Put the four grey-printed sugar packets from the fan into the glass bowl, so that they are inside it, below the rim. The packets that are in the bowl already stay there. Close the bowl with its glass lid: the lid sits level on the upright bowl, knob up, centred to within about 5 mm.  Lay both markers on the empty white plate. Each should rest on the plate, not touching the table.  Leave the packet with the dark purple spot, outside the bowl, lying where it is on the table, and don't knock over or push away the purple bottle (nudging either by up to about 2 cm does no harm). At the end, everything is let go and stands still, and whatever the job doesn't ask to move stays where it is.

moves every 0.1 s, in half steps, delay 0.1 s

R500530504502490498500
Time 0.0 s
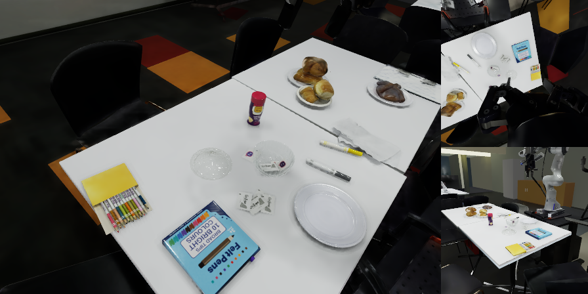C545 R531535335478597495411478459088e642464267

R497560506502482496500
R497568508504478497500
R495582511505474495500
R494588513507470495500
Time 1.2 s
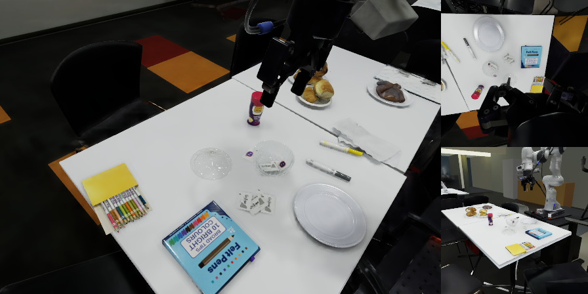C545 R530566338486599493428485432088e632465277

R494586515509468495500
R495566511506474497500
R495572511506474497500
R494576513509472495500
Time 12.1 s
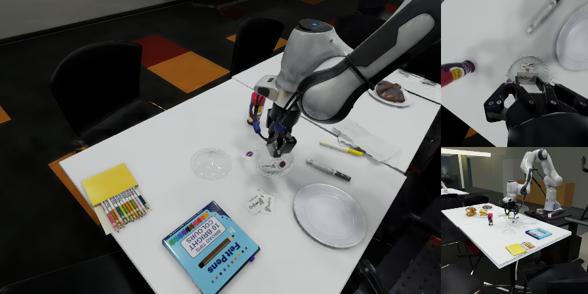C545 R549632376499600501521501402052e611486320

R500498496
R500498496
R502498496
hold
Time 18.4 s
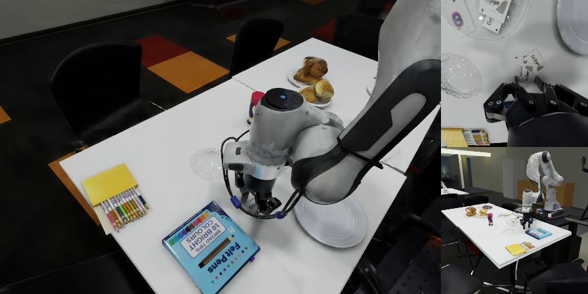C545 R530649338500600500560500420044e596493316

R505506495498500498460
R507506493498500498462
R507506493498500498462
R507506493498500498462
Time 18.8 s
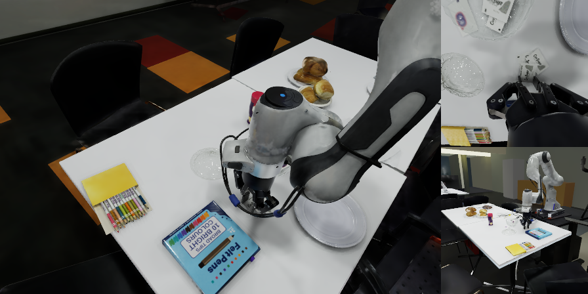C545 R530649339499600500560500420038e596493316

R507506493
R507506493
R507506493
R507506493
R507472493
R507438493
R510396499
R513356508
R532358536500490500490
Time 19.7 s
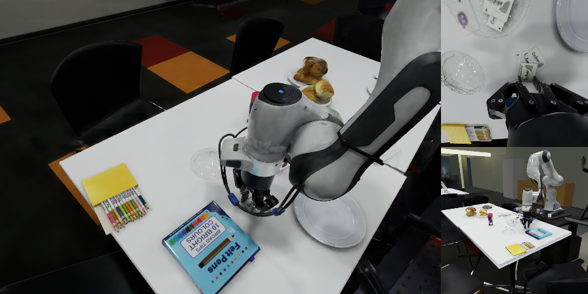C545 R529643338500600499559499419038e599490314

R549378559500480500490
R559412564500476500490
R562444570498474500490
R558466570496472500490
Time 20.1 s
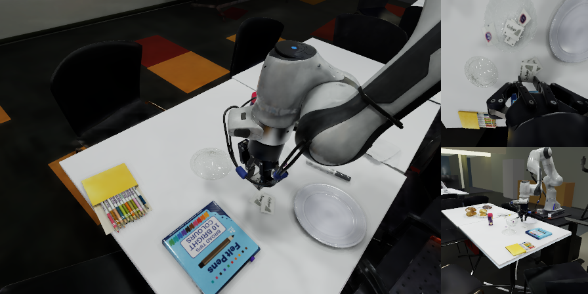C545 R534630348500600501566501425038e608483313

R554474571496470500490
R549476575496470501490
R541476574498472502490
R532476568498474502490
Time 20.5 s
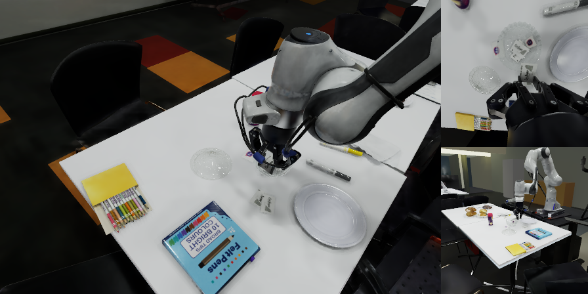C545 R542629360501600501576500435038e613483316

R523478559498478502490
R509482539496484501490
R503492529496486501490
R499500524496488501490
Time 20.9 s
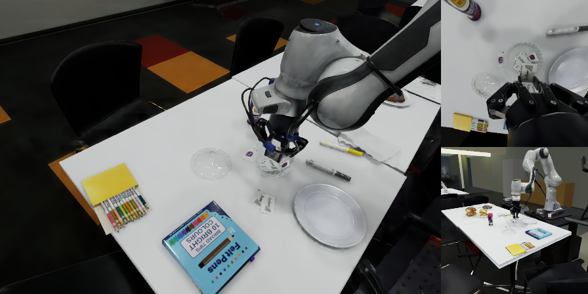C545 R546629367501600501580500441038e615483318

R499504522496490501490
R501504524498490502490
R503504527498490502490
R503502529500490502490
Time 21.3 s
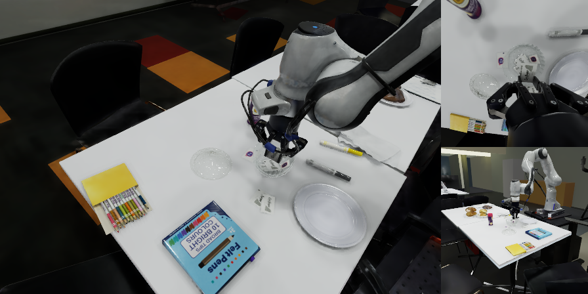C545 R547631368501600500582499443038e615485320

R504500531500492502490
R504500533500492502490
R502498531502492502490
R501494526502492502490
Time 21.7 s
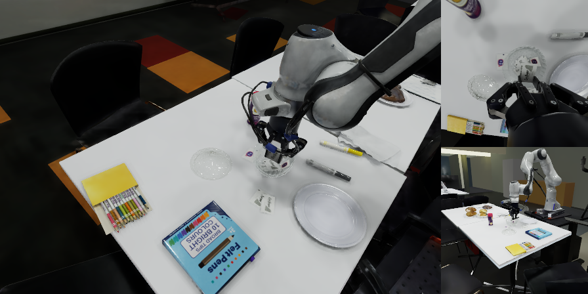C545 R548633369501600499583499444038e615486322

R499490522502494502490
R498488520502494502490
R498486520502494502490
R498486520502494502490
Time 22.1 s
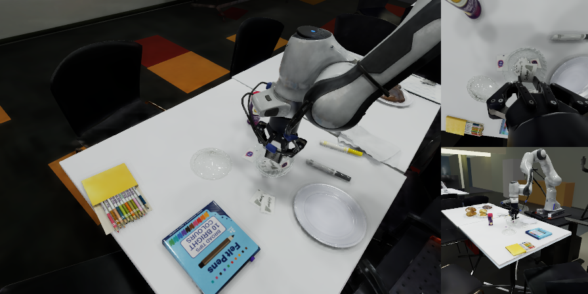C545 R548633370501600499584499445038e615486323

R498488516
R501492510
R500494502
R499496496
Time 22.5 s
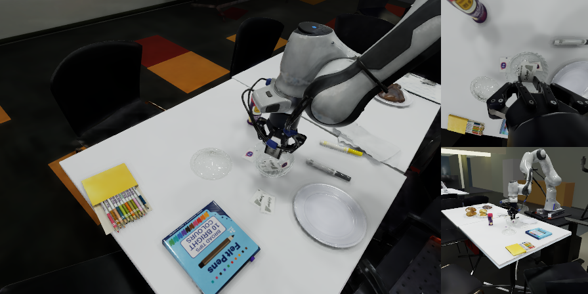C545 R548632373500600500585500447038e616486323

R499498494
R499498494
R502498496
R504498497
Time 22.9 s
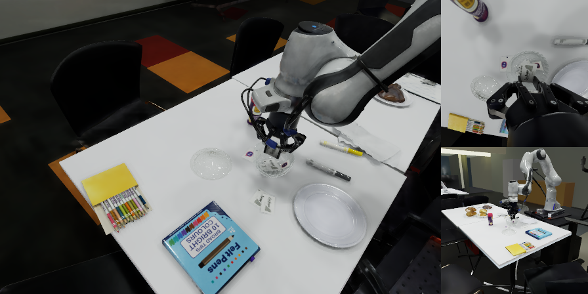C545 R547632372499600500585500447038e616486323

R504500499
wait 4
R500522500
R498544500
R498560502
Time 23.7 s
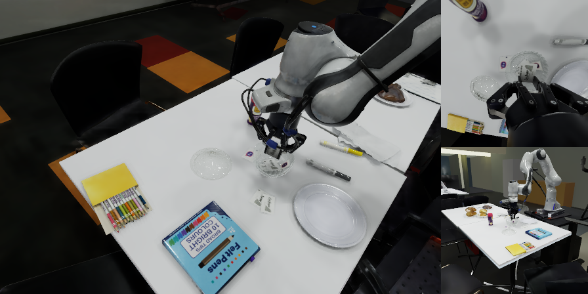C545 R548633372500600499585499447038e616487324

R495568505
R489558511
R482544512503504504490
R480528514505504505514
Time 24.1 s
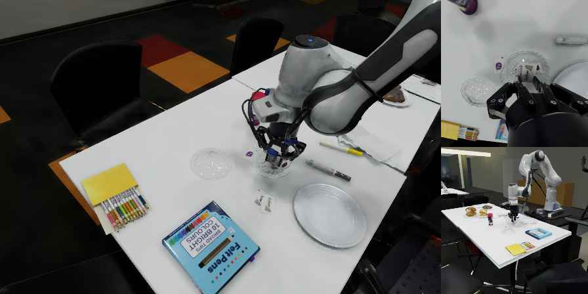C545 R549640371501600497585498448038e615490326

R482518514506504503510
R484512512506502503510
R486510512506502503505
R487512510506502503500
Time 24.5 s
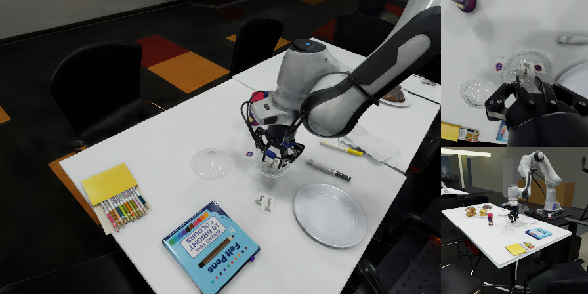C545 R548641371501600497585498448048e614492327

R489512511
R489512507
R491510505
R496506503
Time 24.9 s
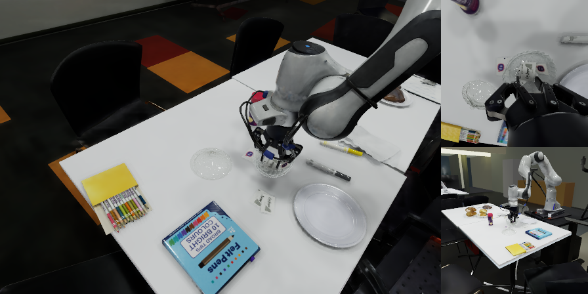C545 R547642372500600500585500447048e613492328

hold
hold
R502460500
R500422498
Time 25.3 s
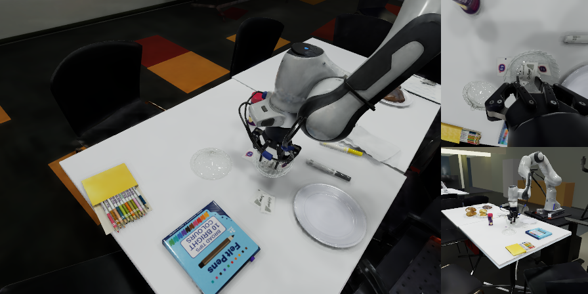C545 R547643373499600500585501447048e612492327

R499398472500492500505
R503386442498484500505
R512410407498474502500
R522440386496468501500
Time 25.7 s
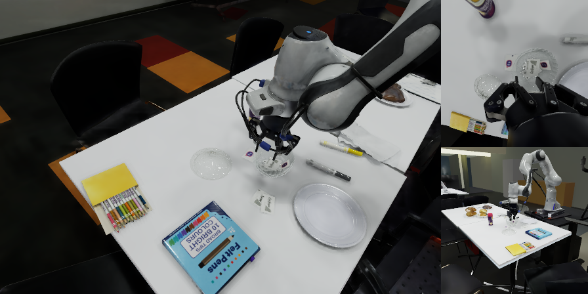C545 R542631371496600503587505451053e615487323

R529468377496464501500
R525486378498462504500
R522494384499460506500
R521496398501462506500
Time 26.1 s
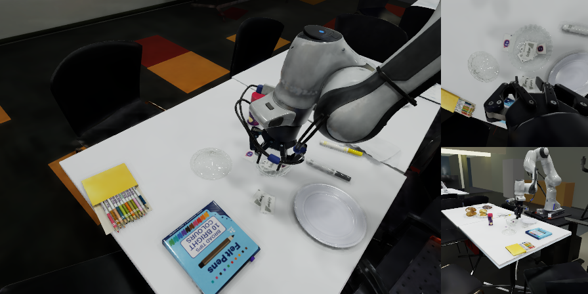C545 R541629354494600501594506467053e616482317

R524520422501472504500
R525542443502480500500
R523552461502486500500
R515560474500492500500
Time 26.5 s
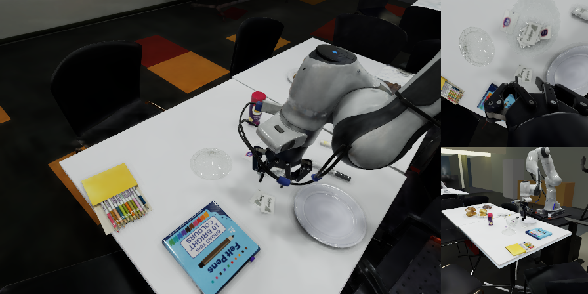C545 R542633345492600501597508479053e615482316

R510560483
R507556489
R504546497
R500536500
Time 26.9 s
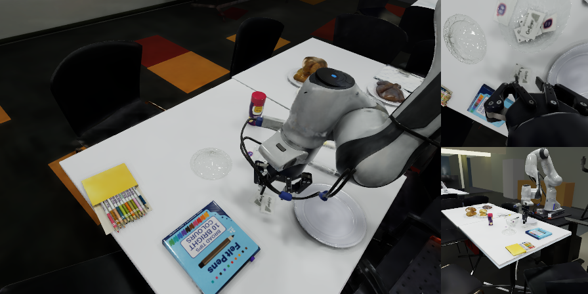C545 R544642343492600501598508480053e610486319

R498528502
R496524501
R496520500
R496520500
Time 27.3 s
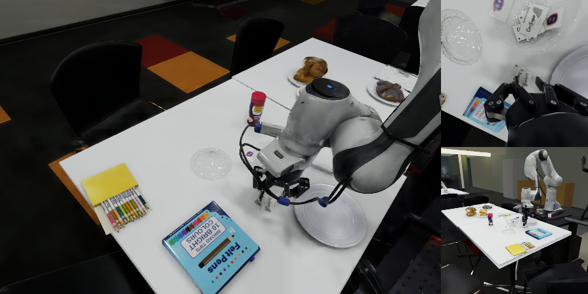C545 R544646343492600501598508480053e608489321

R498520500
R498516500
R498510500
R498504500
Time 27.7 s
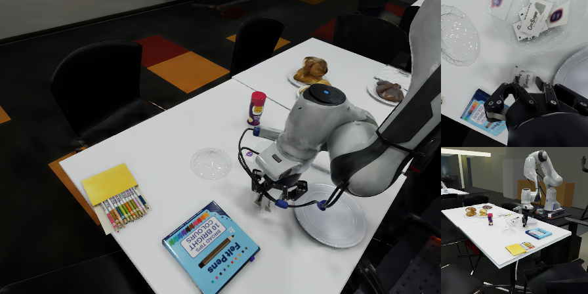C545 R544649343492600501598507480053e606491321

hold
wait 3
R502502500
R502504500
R500504500500500500460
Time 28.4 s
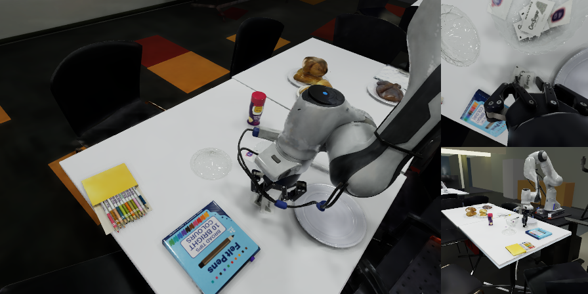C545 R543649343492600501598508481053e606491321

R500504498500500500460
R500504498500500500460
R502506496500500498460
R502506496500500498466
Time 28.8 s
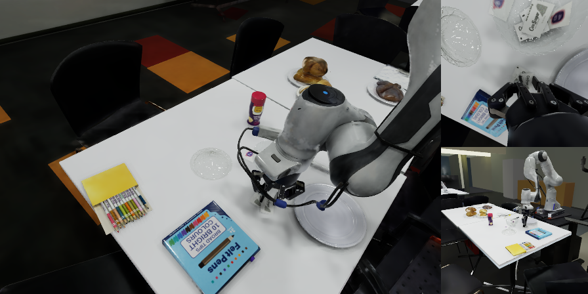C545 R543648343492600501598508481034e605491321

R502506496500500500466
R502506496498500500466
R503506494
R503506494
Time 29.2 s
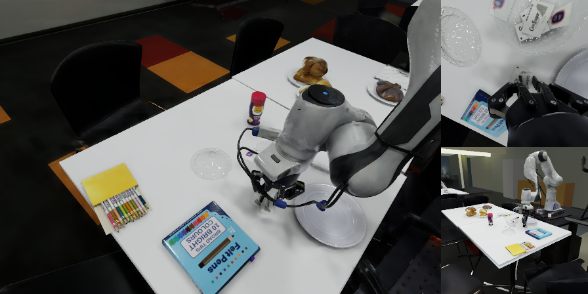C545 R543648343492600502598508481034e606490321

R505506495
R503506494
R503468494
R503428494
R507386509
R519348529500502496490
R535364559503506492490
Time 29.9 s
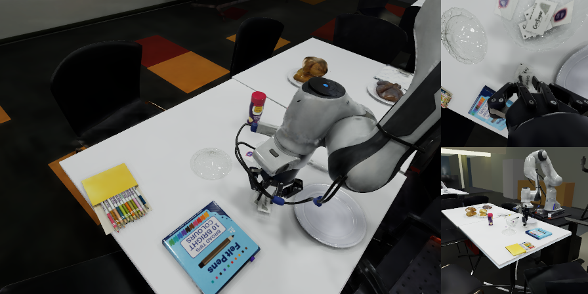C545 R539640344489599499597510478034e611487321

R549396577503510488490
R554432583502512486490
R541460558499508488490
R529472562497510490490
